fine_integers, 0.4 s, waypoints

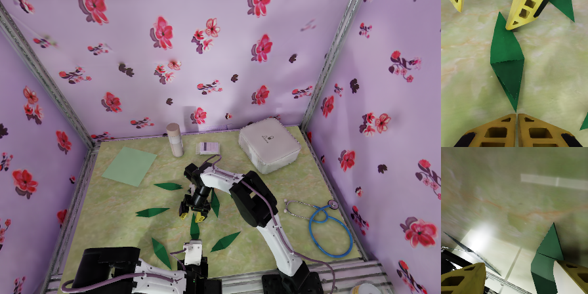R 251 50 26, -43 42 -80, -5 -90 -44, 50. L 127 24 24, 81 -5 -58, -8 -100 -1, 0. Camera -104 -51 902, 64 -4 -77, -6 -100 0
25107,4993,2643,-26125,-754,6111,5005,12729,2439,2377,27679,-1134,14296,0

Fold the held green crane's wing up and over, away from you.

25105,4996,2643,-26098,-802,6006,4988,14137,2582,2431,27645,-1212,14316,0
